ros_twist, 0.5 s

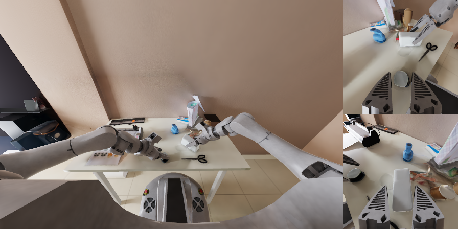R 293 -136 53, 42 44 -80, 72 -70 0, 96. L 193 70 49, 42 -46 -78, -73 -68 1, 73. Base. Camera -236 22 614, 86 -1 -51, -1 -100 0

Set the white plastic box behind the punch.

right_twist: {linear: {x: 0.012, y: 0.013, z: -0.020}, angular: {x: 0.01, y: 0.00, z: 0.00}}
right_gripper: {position: 0.097}
left_twist: {linear: {x: 0.077, y: 0.001, z: 0.091}, angular: {x: -0.02, y: -0.07, z: 0.01}}
left_gripper: {position: 0.073}
cmd_vel: {linear: {x: 0.000, y: 0.000}, angular: {z: 0.000}}
